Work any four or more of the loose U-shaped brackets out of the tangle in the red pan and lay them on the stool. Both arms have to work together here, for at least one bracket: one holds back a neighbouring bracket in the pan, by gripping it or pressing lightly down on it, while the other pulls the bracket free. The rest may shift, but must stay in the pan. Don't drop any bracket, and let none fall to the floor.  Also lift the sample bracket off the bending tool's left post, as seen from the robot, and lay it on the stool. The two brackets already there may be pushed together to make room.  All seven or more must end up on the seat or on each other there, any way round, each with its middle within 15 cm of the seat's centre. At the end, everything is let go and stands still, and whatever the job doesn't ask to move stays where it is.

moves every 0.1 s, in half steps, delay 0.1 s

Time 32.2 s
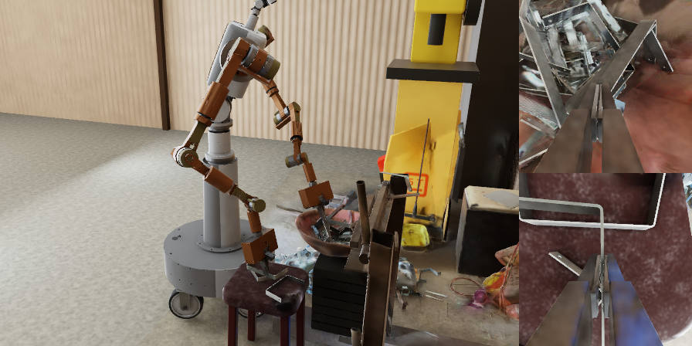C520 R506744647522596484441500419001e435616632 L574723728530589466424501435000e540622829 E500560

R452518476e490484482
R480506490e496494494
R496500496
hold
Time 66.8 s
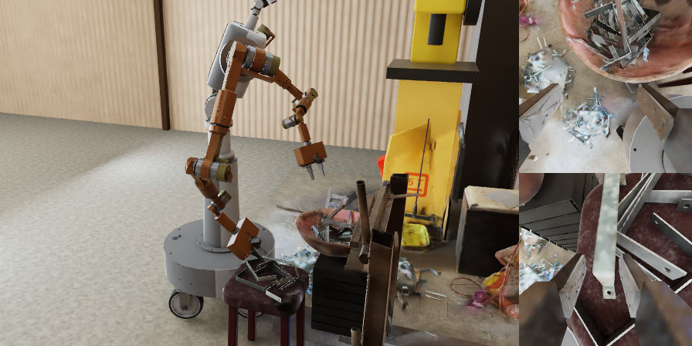C520 R506740676569573503472530409030e451623620 L570690772530589466424501435060e567613879 E500560

hold
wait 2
R494492500
R488484498
R476464498500500500517
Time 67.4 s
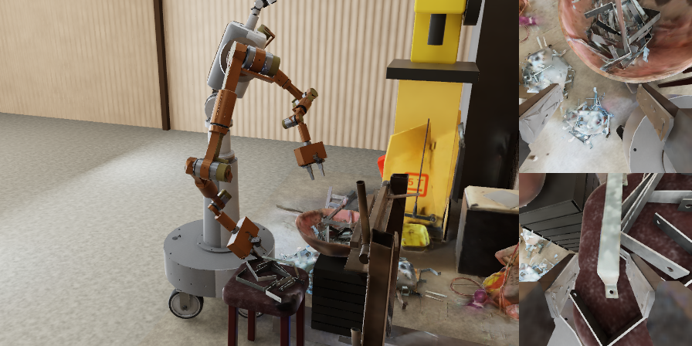C520 R505739677568573503471531409035e450622619 L570690772530589466424501435060e567613879 E500560

R468448498500500500517
R466430496500500500524
R466416496500500500520
R468412496500500500513
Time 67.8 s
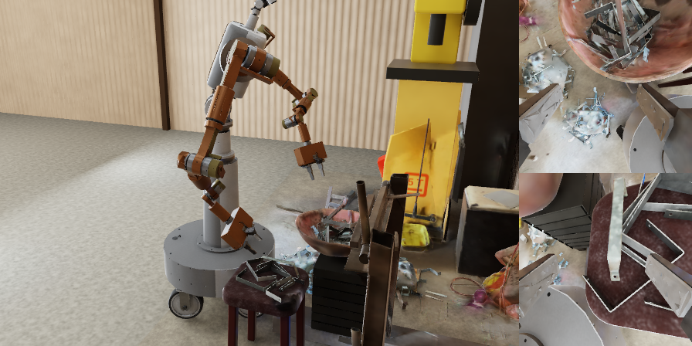C520 R499727678569573504472531409069e444615614 L570690772530589466424501435060e567613879 E500560

R470414496500500502507
R478436496
R484460496
R494482498
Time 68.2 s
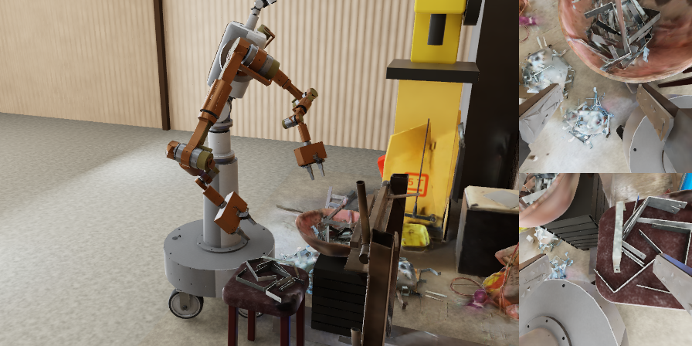C520 R493711677568573504472531409079e438606608 L570690772530589466424501435060e567613879 E500560

R498496500
hold
hold
hold
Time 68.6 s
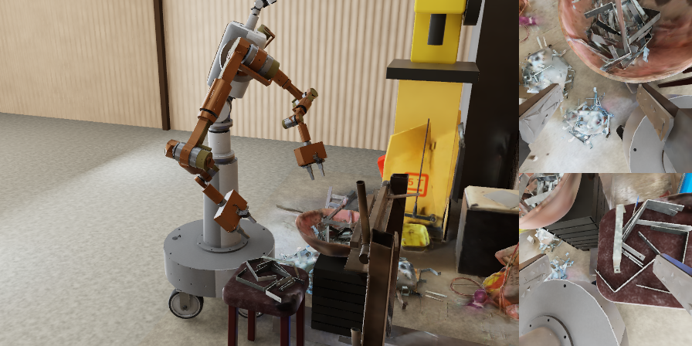C520 R494710677568573504472531409079e438605607 L570690772530589466424501435060e567613879 E500560

hold
hold
hold
hold
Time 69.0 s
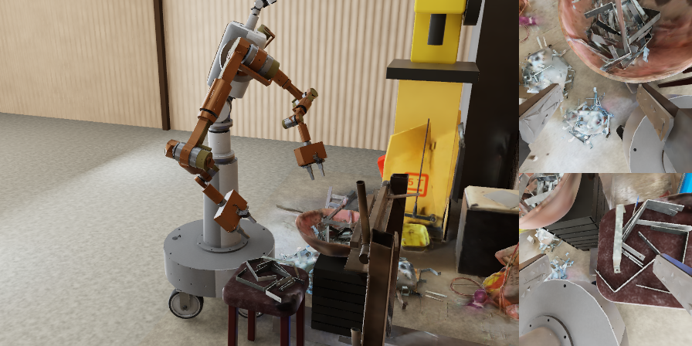C520 R494710677568573504472531409079e438605607 L570690772530589466424501435060e567613879 E500560

hold
hold
hold
hold
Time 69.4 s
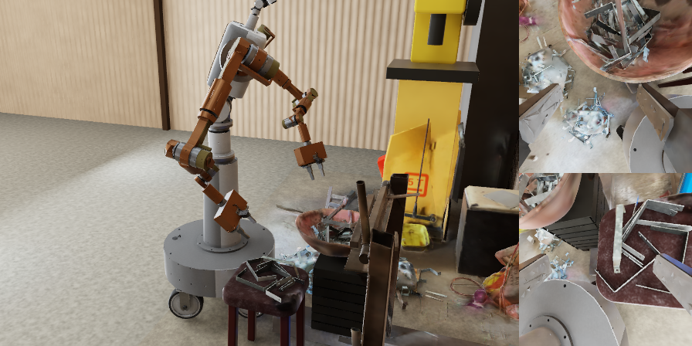C520 R494710677568573504472531409079e438605607 L570690772530589466424501435060e567613879 E500560

hold
hold
hold
hold
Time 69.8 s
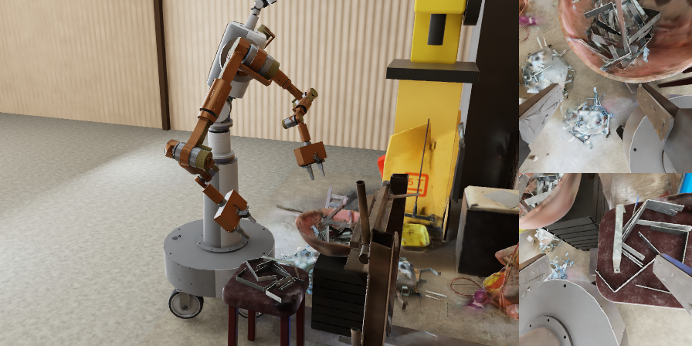C520 R494710677568573504472531409079e438605607 L570690772530589466424501435060e567613879 E500560

done
